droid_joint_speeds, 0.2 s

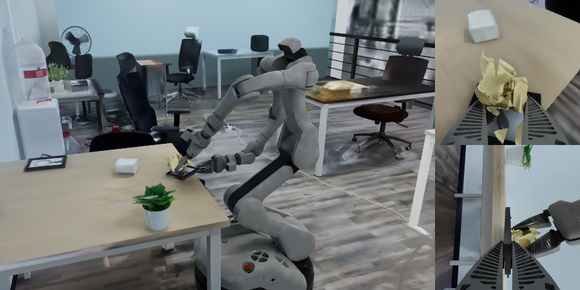R joints -104 -14 -16 -88 -83 -6 -38, 292 -139 7, 98 21 0, 0 0 100, 15. L joints -21 14 127 -100 -120 5 37, 381 -139 34, 46 -38 -81, -64 -77 -1, 80. Base. Camera 832 1706 846, -32 -88 -34, -94 34 0

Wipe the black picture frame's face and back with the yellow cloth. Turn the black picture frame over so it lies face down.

[0.00, 0.00, 0.00, 0.00, 0.00, 0.00, 0.00, 1.00, -0.02, 0.11, 0.03, -0.16, 0.04, -0.06, 0.03, 0.36, 0.000, 0.000, 0.00]
